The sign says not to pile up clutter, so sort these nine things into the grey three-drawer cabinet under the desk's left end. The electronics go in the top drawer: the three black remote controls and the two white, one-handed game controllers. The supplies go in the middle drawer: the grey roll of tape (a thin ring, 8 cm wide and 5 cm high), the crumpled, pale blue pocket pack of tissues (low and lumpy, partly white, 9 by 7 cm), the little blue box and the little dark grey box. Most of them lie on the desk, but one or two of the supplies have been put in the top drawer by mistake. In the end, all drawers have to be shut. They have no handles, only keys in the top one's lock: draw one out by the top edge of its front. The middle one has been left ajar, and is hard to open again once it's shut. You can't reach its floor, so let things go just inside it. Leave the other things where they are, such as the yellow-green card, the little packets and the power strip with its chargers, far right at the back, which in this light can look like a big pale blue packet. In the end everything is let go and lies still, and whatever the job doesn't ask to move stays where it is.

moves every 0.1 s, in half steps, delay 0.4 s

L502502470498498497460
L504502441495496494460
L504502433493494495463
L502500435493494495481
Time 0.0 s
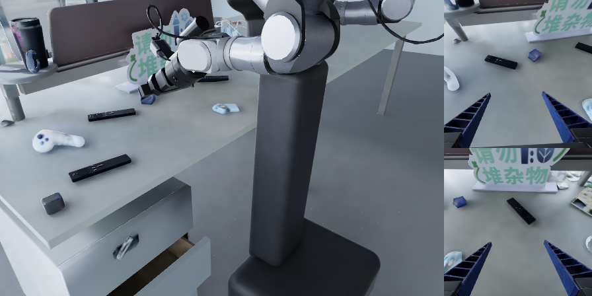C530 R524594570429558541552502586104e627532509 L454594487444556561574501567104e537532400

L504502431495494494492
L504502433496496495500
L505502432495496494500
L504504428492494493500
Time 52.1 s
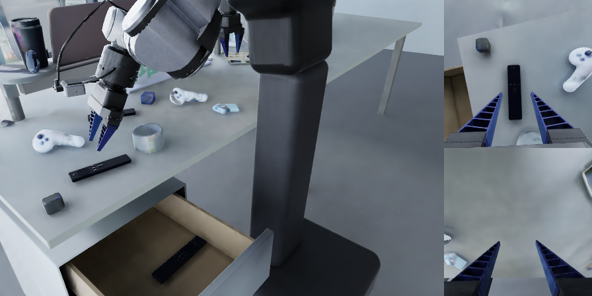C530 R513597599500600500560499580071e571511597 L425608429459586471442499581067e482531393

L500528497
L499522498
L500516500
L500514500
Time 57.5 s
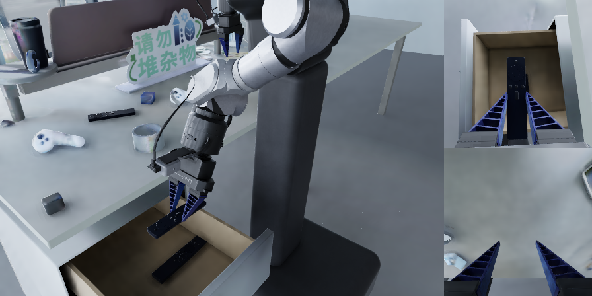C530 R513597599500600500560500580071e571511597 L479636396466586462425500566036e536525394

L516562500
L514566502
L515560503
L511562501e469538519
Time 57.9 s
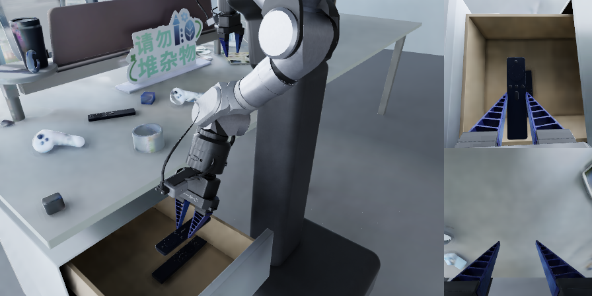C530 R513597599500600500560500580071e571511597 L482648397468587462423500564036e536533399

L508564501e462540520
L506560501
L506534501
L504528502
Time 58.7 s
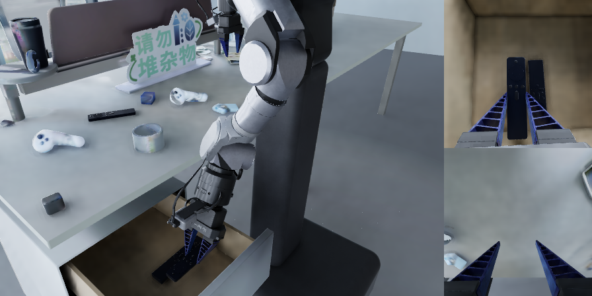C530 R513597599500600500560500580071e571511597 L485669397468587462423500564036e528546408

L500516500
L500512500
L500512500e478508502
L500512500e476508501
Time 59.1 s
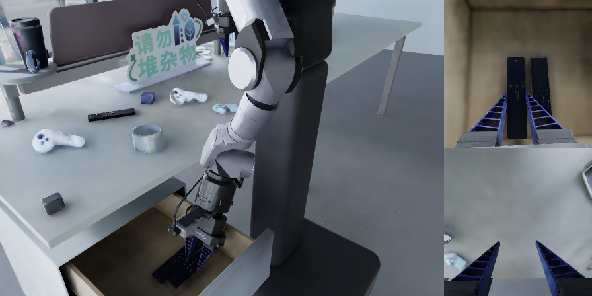C530 R513597599500600500560500580071e571511597 L485675397468587462423500564036e523549410

L497512500
L500508500
hold
hold
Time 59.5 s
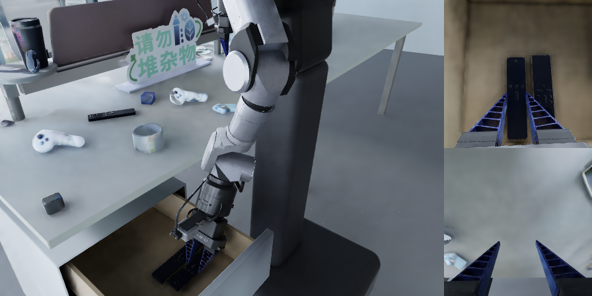C530 R513597599500600500560500580071e571511597 L485677397468587462423500564036e521551412

hold
hold
L500500500500500500515
L500500500500500500515
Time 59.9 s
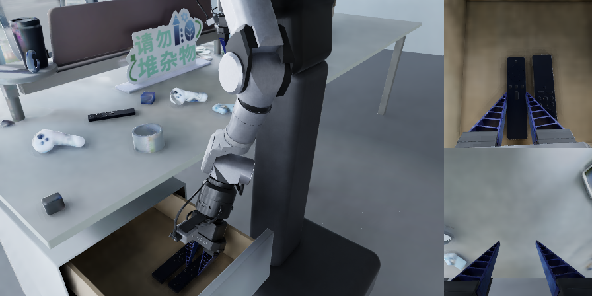C530 R513597599500600500560500580071e571511597 L485678397468587462423500564036e520552412

L500500500500500500513
hold
hold
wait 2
L497452500
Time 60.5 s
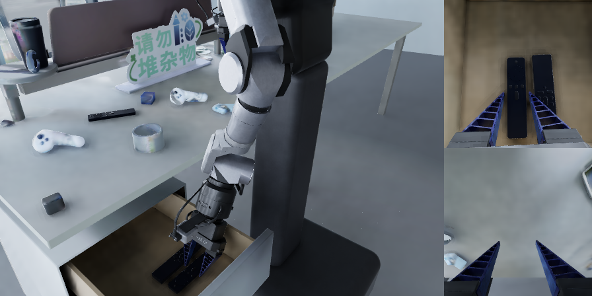C530 R513597599500600500560500580071e571511597 L485678397468587462423500564049e520551411

L497406500
L492384499
L485384504
L478384502
L476386499
L472386499e515430460
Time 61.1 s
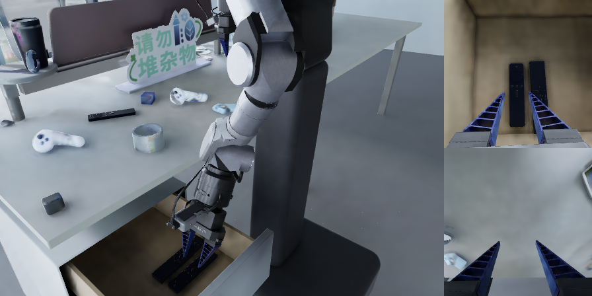C530 R513597599500600500560500580071e571511597 L484666397468586461423501564049e524544404

L472386499e514432466
L465388507
L460390517
L449406535
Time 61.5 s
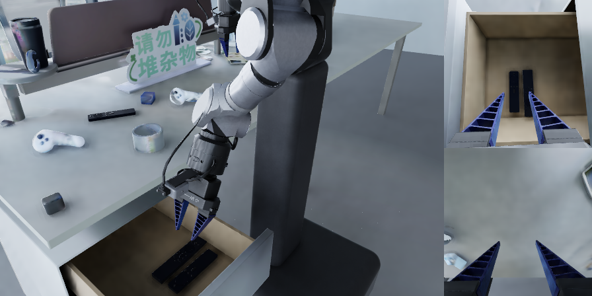C530 R513597599500600500560500580071e571511597 L481643397468587462423500564049e527529391

L445422546
L444446554503504500500e470528501
L446464555504506499500e467536506
L456474547504504499500
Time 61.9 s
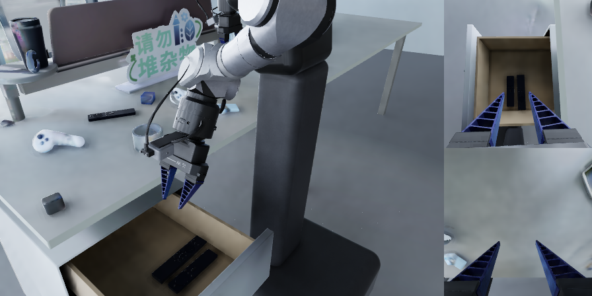C530 R513597599500600500560500580071e571511597 L474622398469587461423501564049e527518386

L456480550506508498500
L452486556506510495500
L454488551506508495500
L454486551508508497500
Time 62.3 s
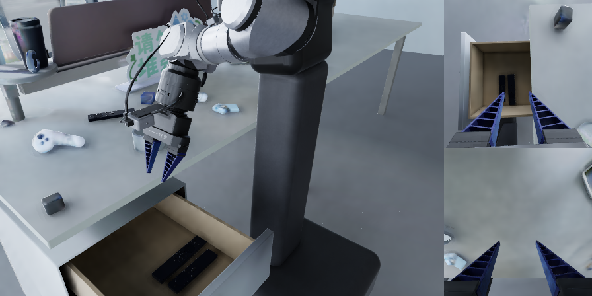C530 R513597599500600500560500580071e571511597 L465612408469588463424501565049e520522385

L454488551506510495500
L454488549505510496500
L456488550505508496500
L456490555506508495500
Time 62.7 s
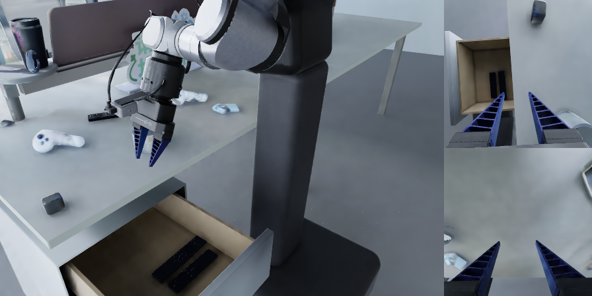C530 R513597599500600500560500580071e571511597 L456609419471590469428500569049e509528387

L458490551505508496500
L460490552503508495500
L459492558505510493500e423504525
L461492554506510495500e424492519
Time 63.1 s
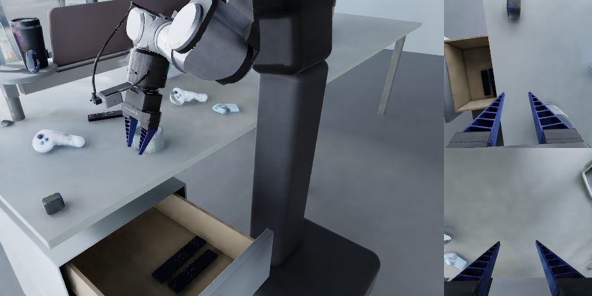C530 R513597599500600500560500580071e571511597 L447607431473593475433500574049e496534391

L464492551505508496500
L465494558505508493500
L468496556505508493500e434492532
L468496556503508495500e431482532
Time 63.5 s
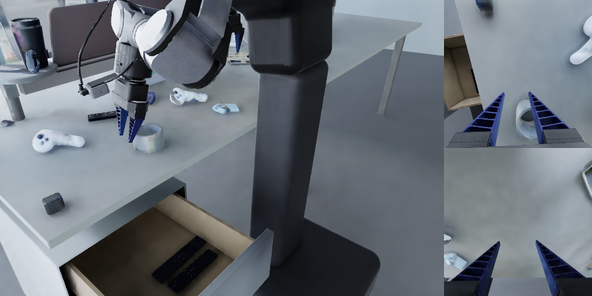C530 R513597599500600500560500580071e571511597 L440605442476595480438500578049e483537397

L465496558503510495500
L469496558505508493500
L470496556505508493500e447486539
L471498563504510492500e442480543
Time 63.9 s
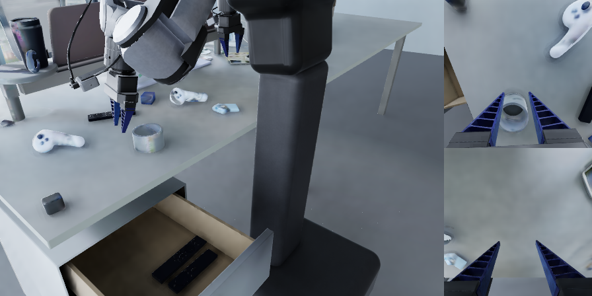C530 R513597599500600500560500580071e571511597 L433605453479597485442500581050e471537404

L469496555503508495500
L475498558503508495500
L477500564504508492500e460488552
L477500561504508492500e459480548
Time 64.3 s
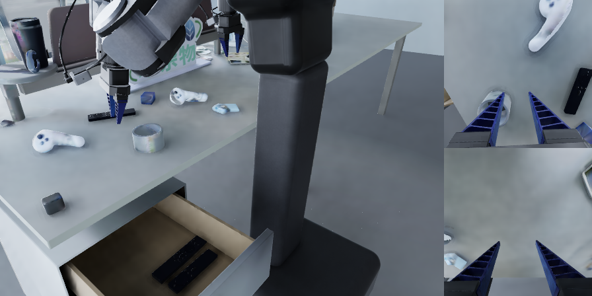C530 R513597599500600500560500580071e571511597 L428604464483598489447500584050e462536411

L470498556503508495500
L474500561504510492500
L479500560504508492500
L477500559502506493500e473482557
